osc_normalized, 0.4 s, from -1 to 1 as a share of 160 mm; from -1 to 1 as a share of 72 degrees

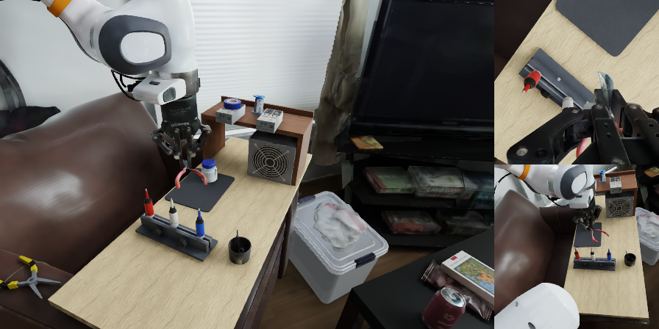R 527 -66 402, 3 0 -100, 61 -79 2, 14. Camera 45 -392 744, 81 29 -52, 36 -93 4

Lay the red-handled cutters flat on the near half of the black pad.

[0.240, 0.228, -0.001, 0.002, -0.003, 0.158, 1.00]
